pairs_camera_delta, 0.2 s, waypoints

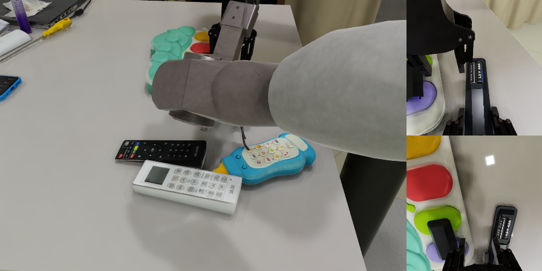R 55 -151 744, -2 76 64, 95 22 -24, 41. L 72 -68 712, 34 -4 94, 91 27 -31, 40. Camera 417, 1 -77 -64

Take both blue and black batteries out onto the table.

R: position x=+41 y=+15 z=+2 rotation rx=-0.1 ry=+4.1 rz=+2.2 grip=-9 | L: position x=+0 y=+3 z=+0 rotation rx=-0.5 ry=+0.1 rz=-0.2 grip=-40
